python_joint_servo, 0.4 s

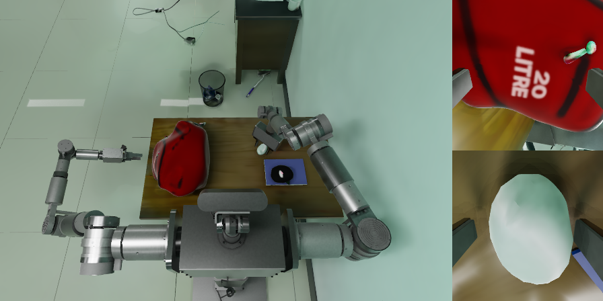R joints -3 110 72 35 -148 -57 -139, 568 -181 29, -6 14 -99, -64 -77 -7, 69. L joints -100 -45 94 -85 -114 85 13, 458 437 156, 12 -93 -36, -27 -38 88, 80. Camera -155 16 1344, 48 0 -88, -1 -100 0
right.servo_j([-0.050, 1.912, 1.253, 0.607, -2.591, -0.998, -2.428])
right.gripper.move(0.069)
left.servo_j([-1.752, -0.778, 1.645, -1.476, -1.987, 1.481, 0.222])
left.gripper.move(0.080)

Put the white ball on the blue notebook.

right.servo_j([-0.055, 1.912, 1.252, 0.604, -2.591, -0.997, -2.427])
right.gripper.move(0.054)
